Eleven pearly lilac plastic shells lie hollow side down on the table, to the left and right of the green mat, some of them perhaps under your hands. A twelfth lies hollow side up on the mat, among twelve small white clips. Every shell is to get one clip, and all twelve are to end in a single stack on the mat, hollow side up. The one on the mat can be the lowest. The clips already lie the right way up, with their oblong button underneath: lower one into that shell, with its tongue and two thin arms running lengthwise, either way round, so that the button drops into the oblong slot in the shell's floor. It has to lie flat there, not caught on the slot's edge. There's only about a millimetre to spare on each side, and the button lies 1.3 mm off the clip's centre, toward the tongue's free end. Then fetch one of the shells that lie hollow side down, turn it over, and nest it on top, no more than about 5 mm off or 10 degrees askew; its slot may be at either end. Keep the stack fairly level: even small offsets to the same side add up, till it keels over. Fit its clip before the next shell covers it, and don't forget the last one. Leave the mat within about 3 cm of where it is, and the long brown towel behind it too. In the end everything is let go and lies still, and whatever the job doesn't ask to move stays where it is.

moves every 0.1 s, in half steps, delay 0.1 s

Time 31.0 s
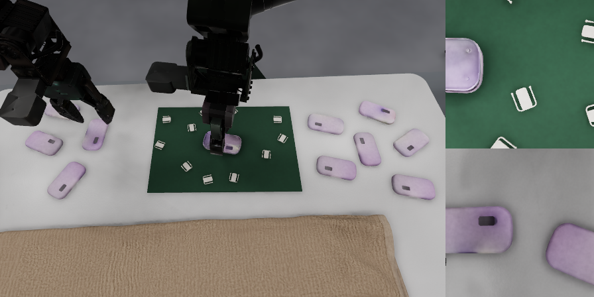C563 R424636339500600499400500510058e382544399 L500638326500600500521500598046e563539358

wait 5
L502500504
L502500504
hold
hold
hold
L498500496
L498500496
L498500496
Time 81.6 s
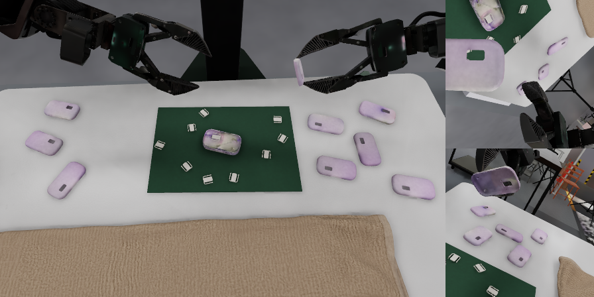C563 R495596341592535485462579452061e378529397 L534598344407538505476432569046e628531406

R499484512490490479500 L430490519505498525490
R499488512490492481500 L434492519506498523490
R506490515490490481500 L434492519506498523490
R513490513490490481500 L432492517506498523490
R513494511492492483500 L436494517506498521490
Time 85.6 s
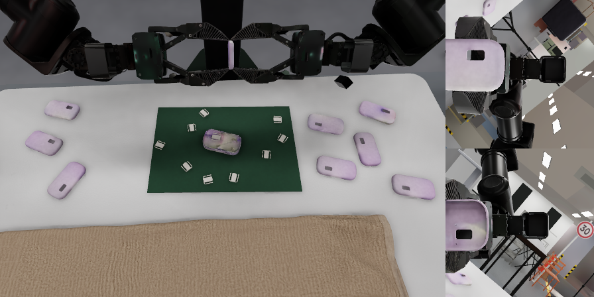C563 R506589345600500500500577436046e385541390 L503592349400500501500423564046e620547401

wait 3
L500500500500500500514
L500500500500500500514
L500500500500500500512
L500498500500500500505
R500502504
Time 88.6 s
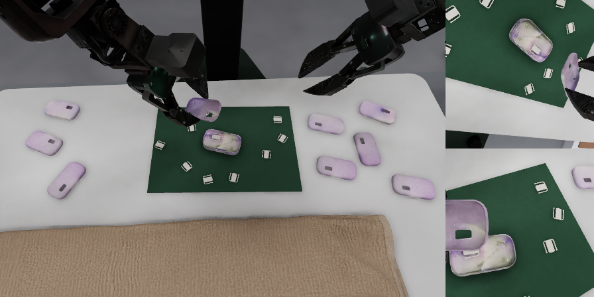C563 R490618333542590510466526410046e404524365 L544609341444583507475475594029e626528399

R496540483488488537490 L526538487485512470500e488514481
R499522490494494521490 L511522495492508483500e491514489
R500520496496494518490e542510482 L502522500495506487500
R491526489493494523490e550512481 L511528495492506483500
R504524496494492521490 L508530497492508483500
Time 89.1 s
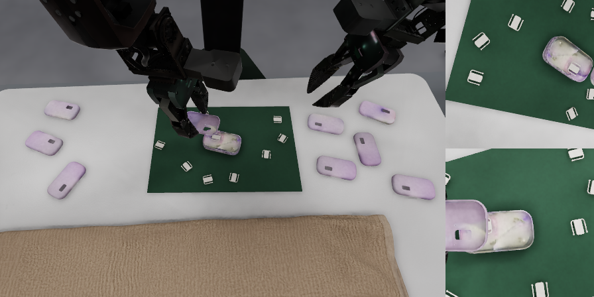C563 R489626330519598505468511406046e417524358 L549616338462592502478489597029e624530396

R502514496497498512490 L504516498495506489500
R500514500499498510490 L500514500497504492500
R496514498497498512490 L500516498495504489500
R500514500497496512490 L498516500495504489500
R498514500497496512490e533486489 L498514500497504492500
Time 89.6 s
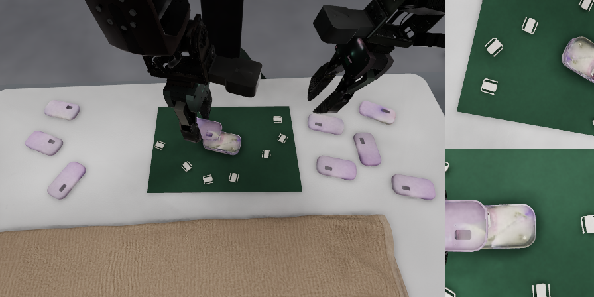C563 R489629329508600502470504405046e427525355 L550621338471596499481496598029e622532393

R498514498497496512490e535482490 L500514500497504492500
R495510493497498512490 L500516500495504491500
R496508496497498510490 L498512500497504494500
R498504500 L498506502
hold
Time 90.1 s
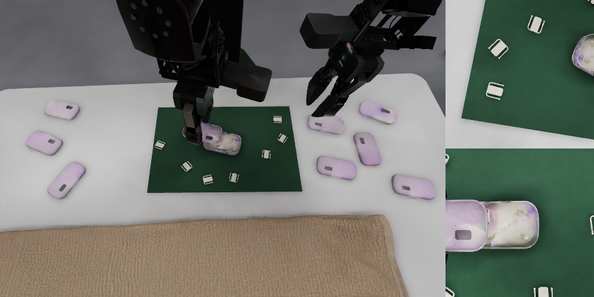C563 R489632329500600500473500404046e433524353 L550624338476597497483499599029e620533391

hold
hold
R519504494
R535506490
R541506488
R531506489
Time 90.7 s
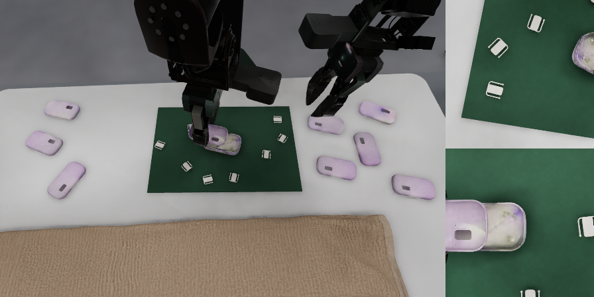C563 R494633328500600500473500404046e438525352 L550624338476597497483499599029e620533390

R525504491
R521504492
R519502494
R517502494
R513502495
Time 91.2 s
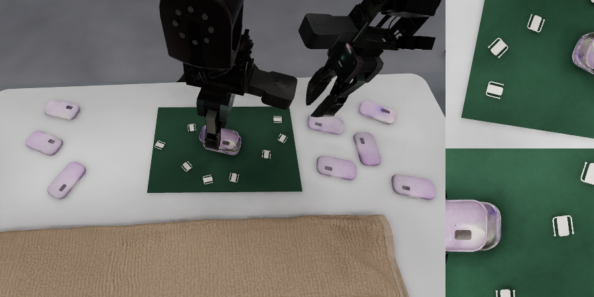C563 R499633326500600500472500404046e444526352 L550624338476597497483499599029e620533390

R506508497
R502512498e506498501
R500510500e504496498
hold
hold
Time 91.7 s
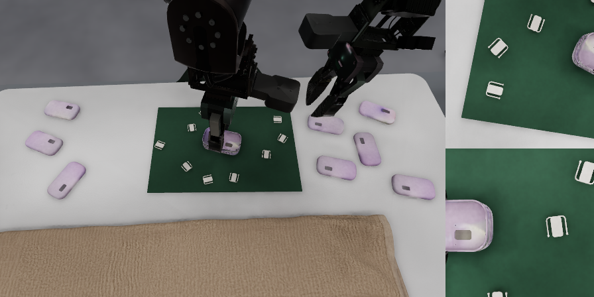C563 R500635326500600500473500404046e446526352 L550624338476597497483499599029e620533390

hold
hold
R500500500500500500514
R500500500500500500514
R502500500500500498511
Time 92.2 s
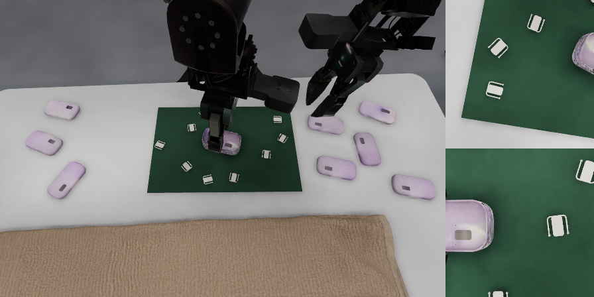C563 R499635326500600500473500404054e446526352 L550624338477597497483499599029e620533390

R502498500500500498505
hold
hold
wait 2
R500492500
R500482498
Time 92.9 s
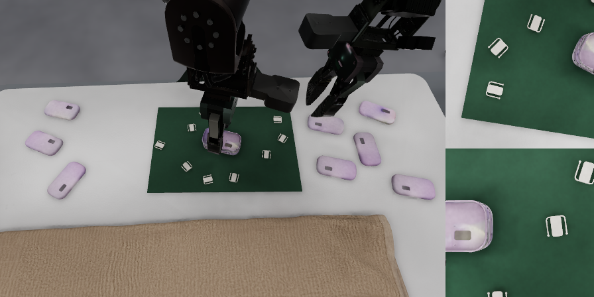C563 R500635326500600500473500404058e444525352 L550624338477597497483499599029e619533389

R476474497 L484480500
R452472499 L468458501
R432480499500498502500 L442454496
R429488503 L430466493
R425494502 L424474498
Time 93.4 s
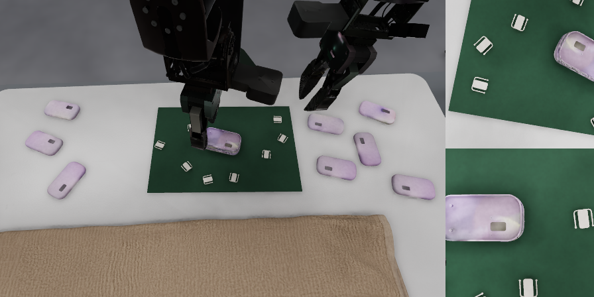C563 R488629326500600500474500404058e435521353 L542617338477597497483499599029e615533384

R450498501 L450484501
R452500501500498500500 L450492501
R439500502 L440496500
R421500502500498500500 L421494502
R449500503 L450496501e463504470
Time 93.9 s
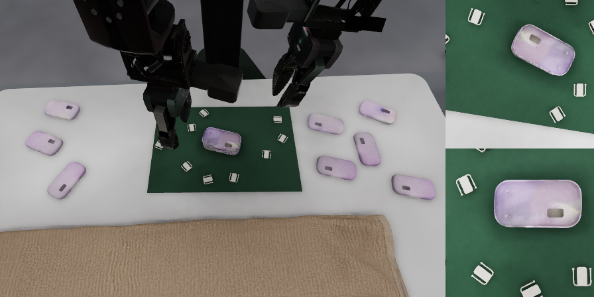C563 R473629326500600500475501403058e421518355 L526614337477597496483500599029e604538375

R451502503 L447500502e461502472
R439502502500496500500 L440502494
R421502502 L421504502
R449502503 L451504505
R449502503 L454508501
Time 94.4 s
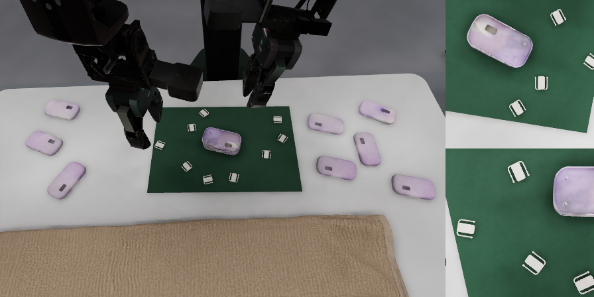C563 R459629326500600501476501403058e410514360 L512615338476597497484499599029e591542367

R439504502500496500500 L442514498
R421506504 L425516502
R449504505 L454512501
R449504505 L458520502
R439504502498496500500 L448530498e455500487
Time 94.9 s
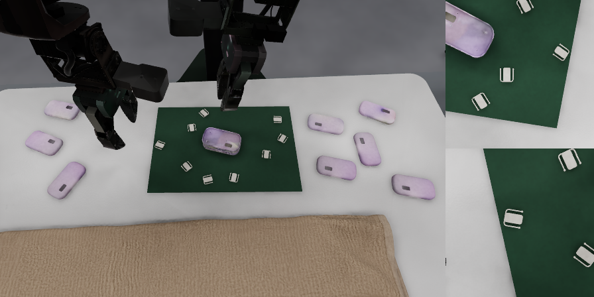C563 R446630327501600500478500402058e401512366 L499618337477597496483500599029e579543363

R421506504e449502541 L435540507e445498484
R449504507e467506529 L464526500
R453506507 L476536501
R441506504502498498500 L474554499
R421508504502498500500 L471570507e472502497
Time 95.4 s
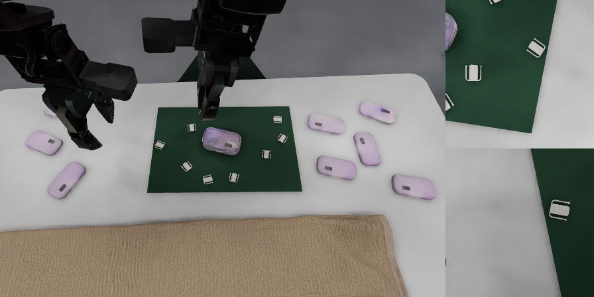C563 R431631327501600500480501402058e392512373 L488628337476597496483500599029e570544361

R448506500 L483548508e483490494
R447506502 L502520498
R438506501 L502502496
R417510503500500502500
R447506502 Le501480492
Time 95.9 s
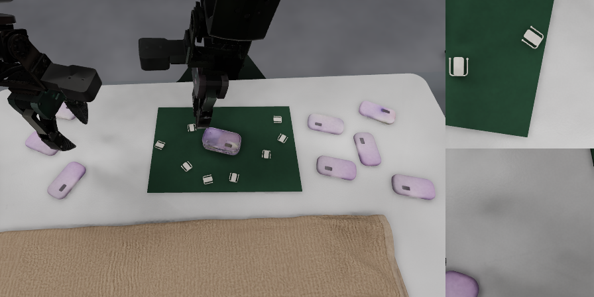C563 R415632327501600500482500402058e386511381 L486634338477597497483499599029e567543360

R447506502e479510528 Le501476492
R438508499e476514534 L505500492
R425512502500500500500
R449508503
R455508503
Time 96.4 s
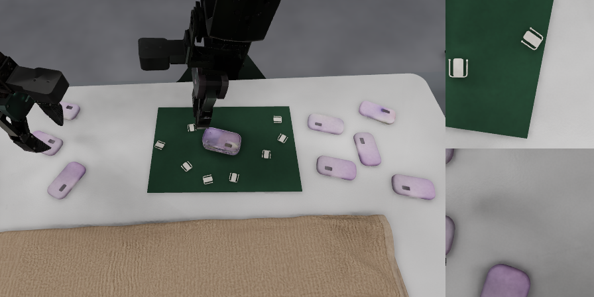C563 R402634328500600500483500401058e381513388 L486634338477597497483499599029e567541359

R460506502
R457508503 Le501480492
R468506503 Le501478492
R474504501 L503498494
R478504502500498500500 L500500502
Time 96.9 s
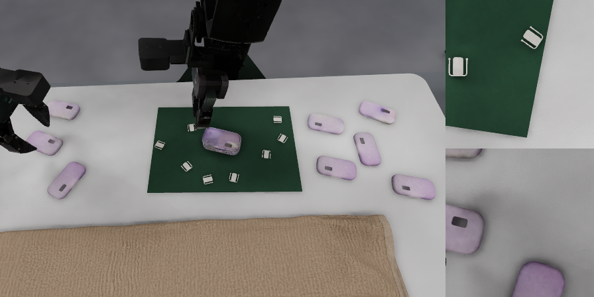C563 R394635328501600500483500401058e379514390 L486634338477597497483499599029e567539359

R480504502
R480506502
R480504502
R480504502
R486504502
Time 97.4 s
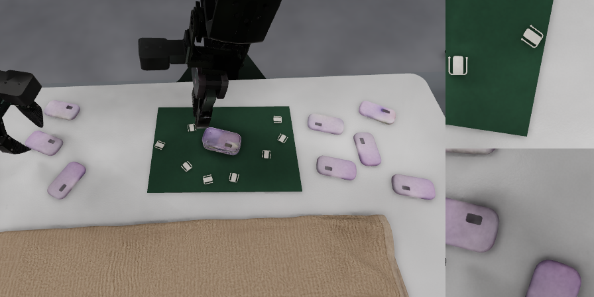C563 R390635328501600500484500401058e379514392 L486634338477597497483499599029e567539358

R492504503
R496502504 Le500490496
R498502502 Le500490496
L502500496
hold
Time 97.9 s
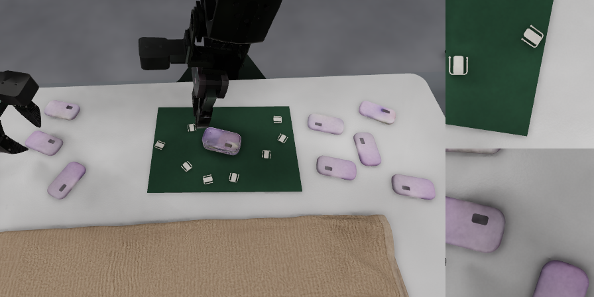C563 R390636328501600500484500401058e378514392 L486634338477597497483499599029e567537358

hold
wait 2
R497506506500514500500
R495512510500528500500
R497512510500528500500 L490508499
R501508506500520500500 L484514500500498500500
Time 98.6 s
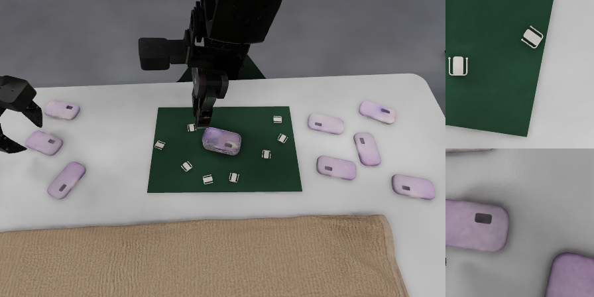C563 R388638330500600500468500405058e379515391 L484634337477597496483500599029e566538358

R502506504500516500500 L482516502
R502506502500512500500 L485514504
R502504500500510500500 L490512503500498500500
R500506500 L496514504
R500510498 L498516504
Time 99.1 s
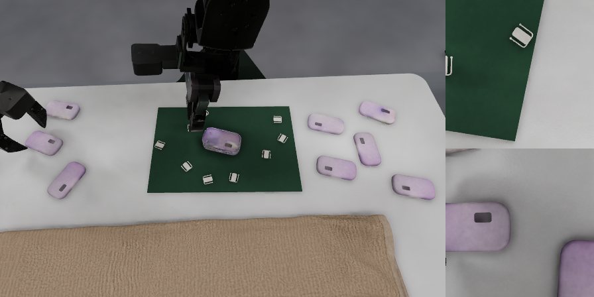C563 R388639330500600500460500408058e379516391 L482637338477597496482500598029e563539358

R502512500 L500514502
R504508498 L502512504
R502506498 L502510504
R502502496 L500508502
L500504502
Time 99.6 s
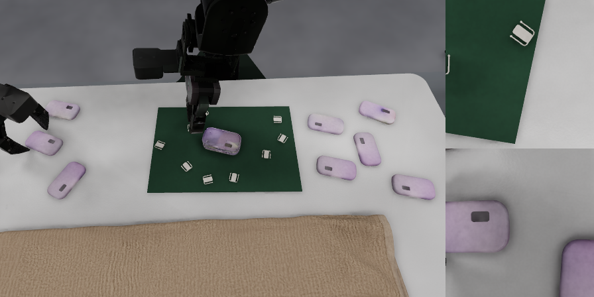C563 R388642331500600500460500409058e380517390 L482639337477597496482500598029e563540359

R502500498500500498480 L500502502500500500485
R502500498500500498480 L500502502500500500485
R502498498500500500484 L500502504500500500488
R504500502500500500493 L500502502500500500495
R504500502500500500493 L500502502500500500495
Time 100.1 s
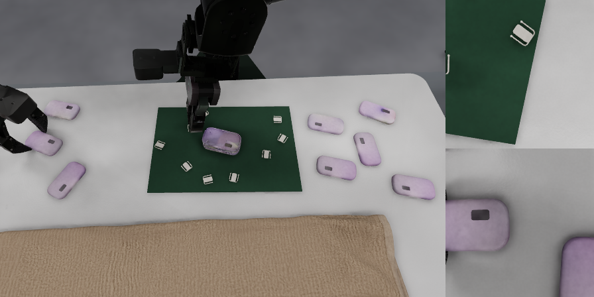C563 R388641330500600500460500409046e380517389 L482639337477597496482500598019e562541359

R502500500500500498493 L500502502502500500495
L500502502502500500505
hold
hold
hold
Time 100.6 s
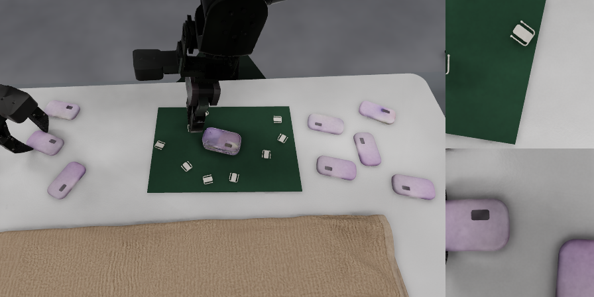C563 R389641330501600500460500408046e379516390 L482639337477597496482499598019e563541359

R498474502 L500490502500490500500
R498446500 L502476502500480500500
R503456494 L502456496500470502500
R505482492 L503444492500462502500
L507438491500460502500
L513436489502460502500e524490499
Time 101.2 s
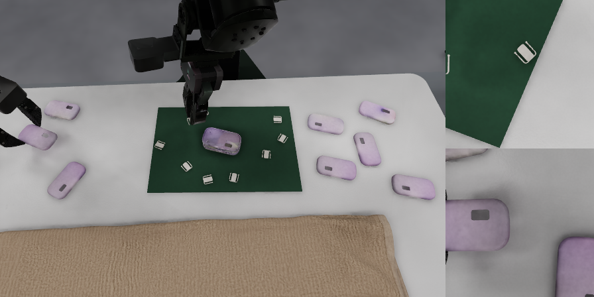C563 R388635330501600500459500409046e378514393 L483627338479597490453499588019e567544360

L526440483500460500500e537478496
L537442470496460498500
L547460471498460500500
L556474468498460500500
L560498470500460500500
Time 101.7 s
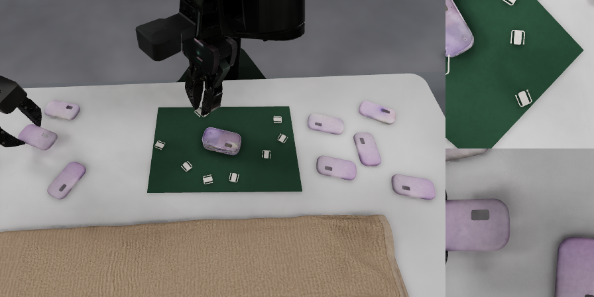C563 R388635330501600500460500409046e378514393 L492617333484597483427500568019e575543362

L557516474500462502500
L550530481500464500500
L538534486500468500500
L525530491500476500500
L517516494500486500500e512498503
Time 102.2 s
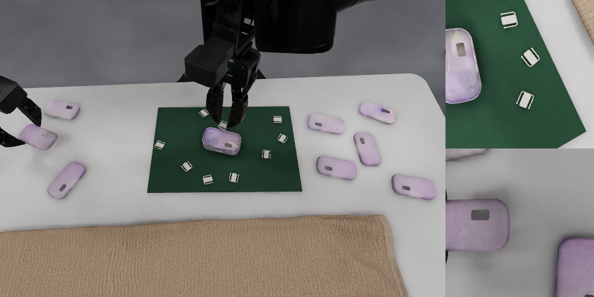C563 R388635330501600500460500409046e378514393 L503624328489597479410500544019e584547366

L509514495500488500500e508494501
L509516495500488500500
L510518497500490498500
L510518499500490498500
L508516497498490500500
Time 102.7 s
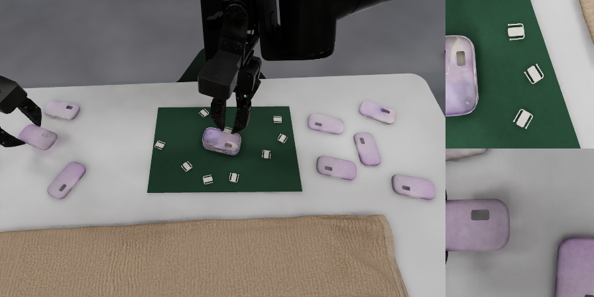C563 R388635330501600500460500409046e378514393 L504628327491597478406499535019e585548368

L506516497500490500500
L506514499500492500500e502496498
L506512497500492500500e502490496
L506504499
L504498496
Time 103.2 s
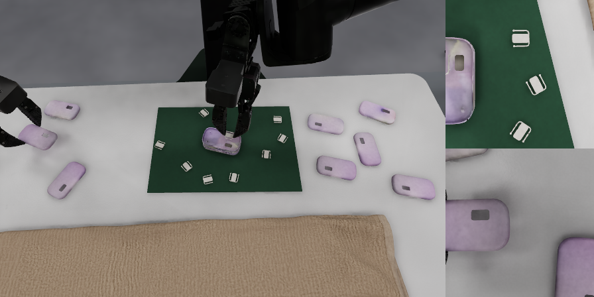C563 R388635330501600500460500409046e378514393 L505631327492597478404499528019e585549368

L502496496
L502496496
L502496498
L502496498
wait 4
L495502491
L492504485
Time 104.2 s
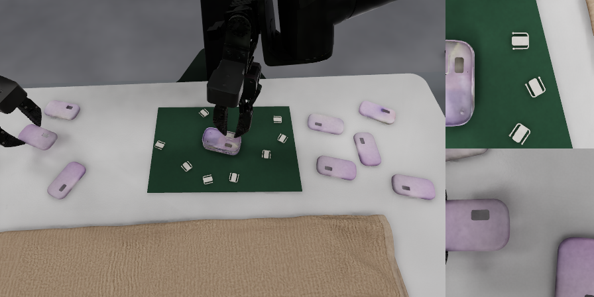C563 R388635330501600500460500409046e378514393 L505631326493597477404499528019e585549368

L490504483
L492504485
L493504489
L496508496
L500514498
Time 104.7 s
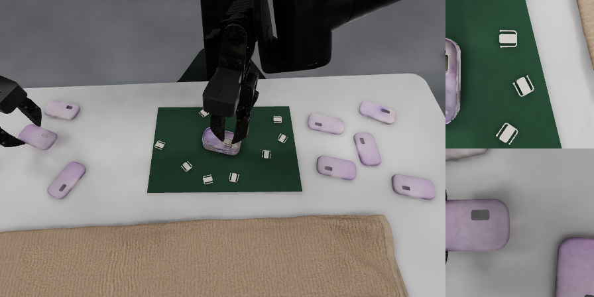C563 R388635330501600500460500409046e378514393 L504632323493597477404499528019e583548367

L500514500
L500510504
L497506506e496494496
L498504504e496494496
hold
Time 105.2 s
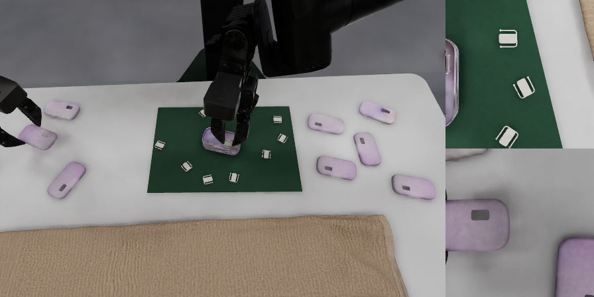C563 R388635330501600500460500409046e378514393 L504634323493597477404499528019e583548366

hold
hold
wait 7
L500500500500500500514
hold
hold
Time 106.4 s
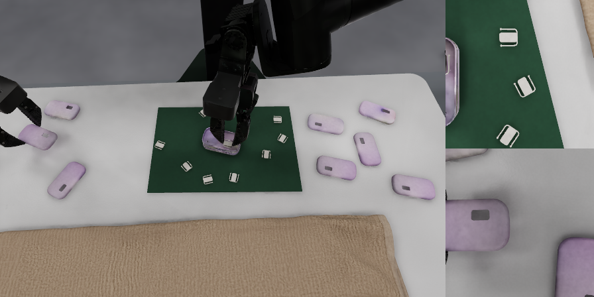C563 R388635330501600500460500409046e378514393 L504634323493597477404499528028e582548366

L500500500500500500494
L500500500500500498491
L500500500500500500492
hold
hold
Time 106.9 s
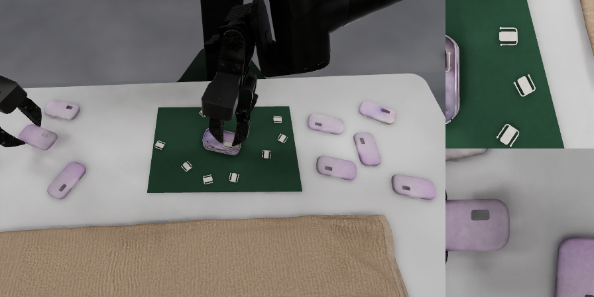C563 R388635330501600500460500409046e378514393 L504634323493597478404499528022e583548366

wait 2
L500492498
L500484500
L501472524488500503500
L505466545477500506500
L503476563481500508500
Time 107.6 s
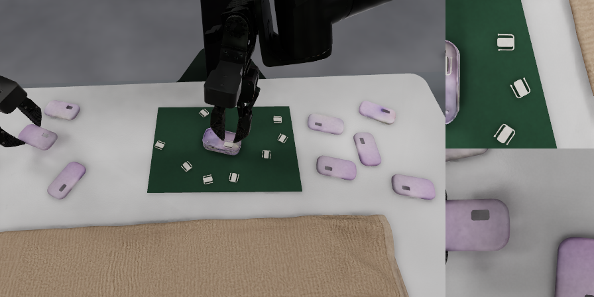C563 R388635330501600500460500409046e378514393 L505629326492594468404501527022e587548369

L502486557487500507540
L501494546489502505540
L502498540492502503531
L504502535494500501514
L503502526496500502500e511498507
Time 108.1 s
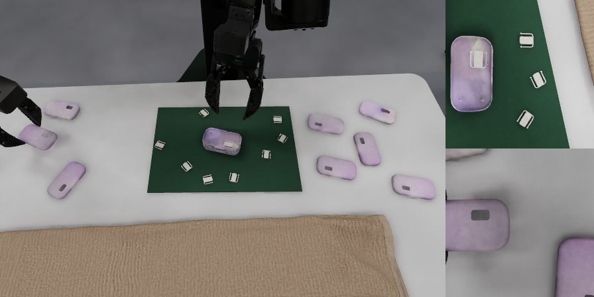C563 R388635330501600500460500409046e378514393 L505626335488590458404500527060e595552375

L501502524496500502500e510494503
L502500518
L504500519496500500500
L504500515494500501500
L502502518
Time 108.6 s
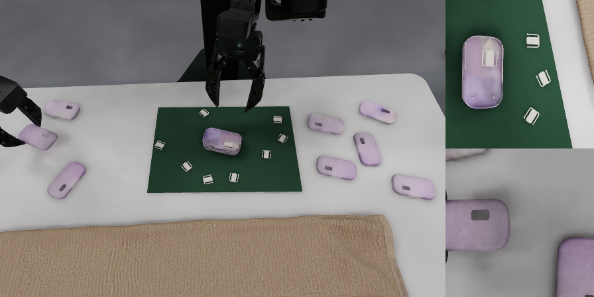C563 R388635330501600500460500409046e378514393 L506625339487588454404500527062e597552377

L501504514
L501502506
L502504502
L502504502
L502504502
L502504502
L502504502
hold
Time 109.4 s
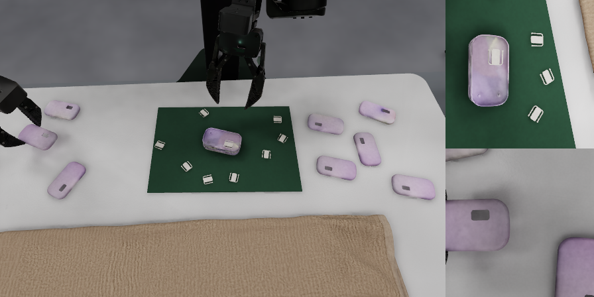C563 R388635330501600500460500409046e378514394 L506625340486588454404499527062e599552378

hold
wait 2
R508482501499498492490 L498494500495506506500
R516466502498496482490 L498486500493512511500
R534456502497498475490 L502480504492518515500
R552454506495498471490 L502476502490520517500
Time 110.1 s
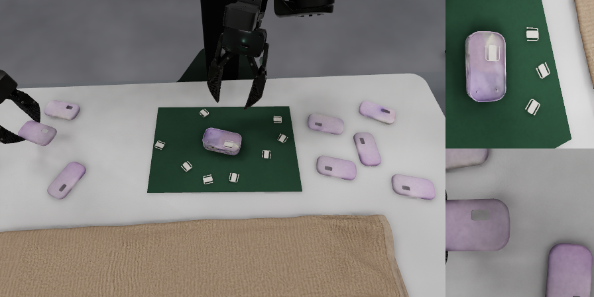C563 R392629332511599500461504408046e376514398 L505624341476584452407493535062e603551381

R550460501495498475490 L506478499491516513500
R552466504496498477490 L506478501493514513500
R564466505497496475490 L504474500492516515500
R568466507495496475490 L506474501490516515500
R566468507495498475490 L508474501490516515500
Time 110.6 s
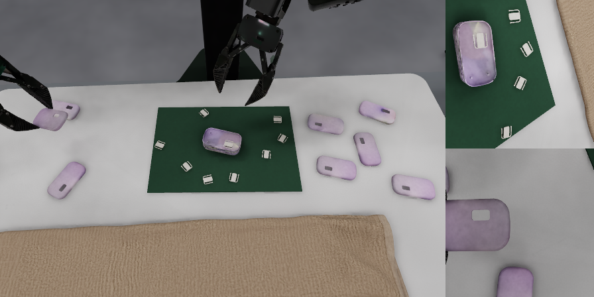C563 R406621333532595497465509407046e373514406 L506618340458576450414484549062e614545389

R571470510497498474490 L508476503492516515500
R570472507497496475490 L510476501491516513500
R569474509497496475490 L508476501491516513500
R569474509497498474490 L508474501492516515500
R567476511497498475490 L510474499492516515500
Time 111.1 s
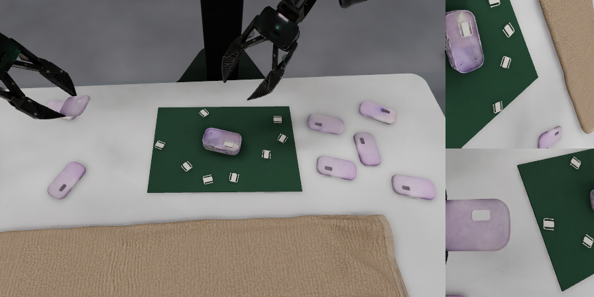C563 R424614336553584496470514406046e372516410 L507612342440565454426477563062e622539398

R567478511497496475490 L512476499490516515500
R571478512497496474490 L512478499490516515500
R569482513499498476490 L512482499492514515500
R569484515499496476490 L512480499492514515500
R573482514497496475490 L514480501492514515500
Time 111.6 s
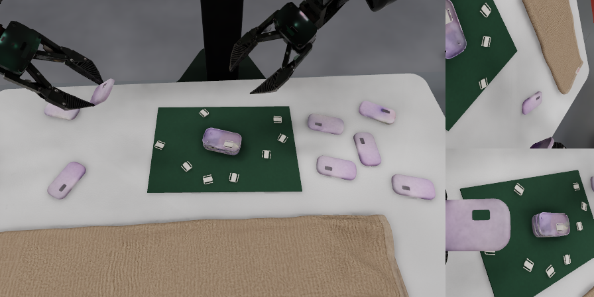C563 R442608338571570495476517404046e372517411 L509606342424552460441473576062e627535405

R569486513499496476490 L514482501492514515500
R571486516499496476490 L512484501490516515500
R569486513499498476490e503518486 L512482501490516515500
R567488515499498476490e505520487 L514482501493514513500
R573486516499496474490 L512482501493514513500
